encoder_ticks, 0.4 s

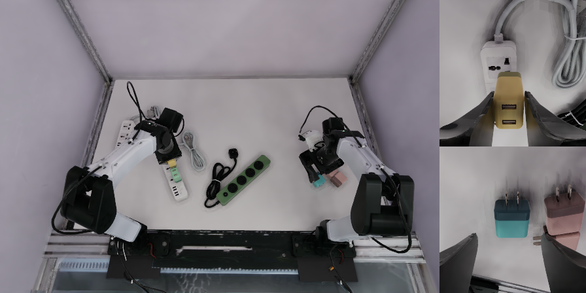R joints -3 84 51 -50 -5 -32, 240 -321 59, 16 8 -98, 50 -87 1, 66. L joints -22 87 62 -50 -15 -43, 279 214 99, 33 14 -93, 39 -92 1, 26. Camera -152 10 945, 49 3 -87, 1 -100 -3
2017,3001,2633,1483,1989,1686,66,1797,3036,2754,1476,1881,1557,26

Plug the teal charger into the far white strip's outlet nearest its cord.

2016,3036,2596,1558,1988,1700,66,1796,3047,2730,1521,1858,1549,0
